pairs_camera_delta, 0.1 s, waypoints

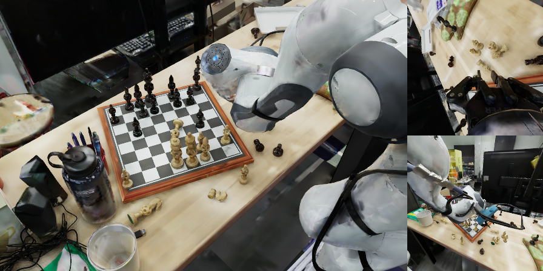R 118 -105 1054, 29 15 94, 2 99 -17, 37. Camera 798, 0 -67 -74

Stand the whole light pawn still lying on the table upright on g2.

position x=+0 y=+4 z=+6 rotation rx=-5.1 ry=-0.8 rz=-14.2 grip=-1
